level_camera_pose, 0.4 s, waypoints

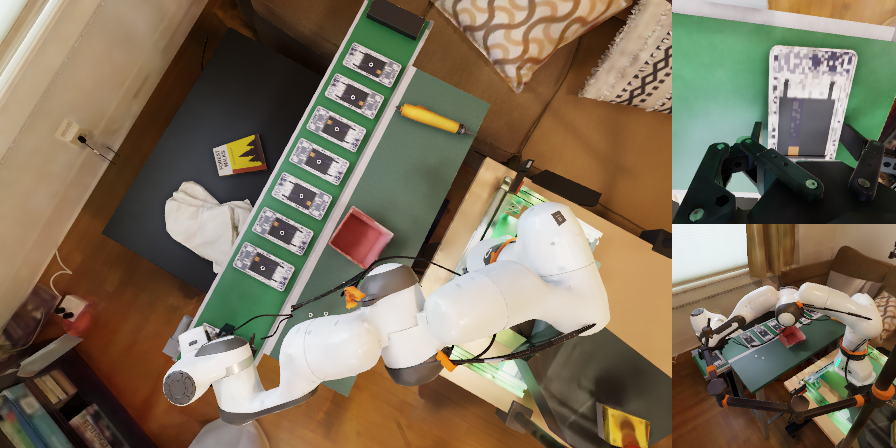R -316 1150 -237, -1 100 2, -41 1 -91, 89. Camera 1407, 0 100 10, 100 0 0
R421788191499600502459501409089

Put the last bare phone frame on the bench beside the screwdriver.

R420786191500600500459500409089
